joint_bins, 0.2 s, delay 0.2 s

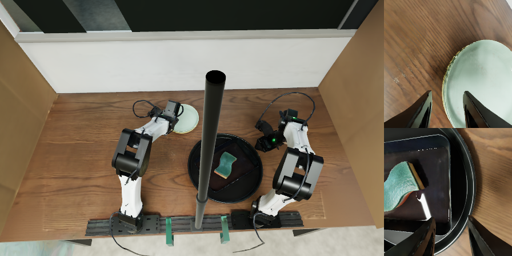R joints -23 92 66 -59 -21 -47, 298 -305 128, 20 31 -93, 47 -86 -18, 34. L joints -21 114 76 -22 -18 -66, 465 127 87, 56 13 -82, 66 -67 34, 34. Camera -156 33 998, 54 -3 -84, -4 -100 1

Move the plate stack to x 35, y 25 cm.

128 128 128 128 128 128 93 129 137 129 137 128 129 93
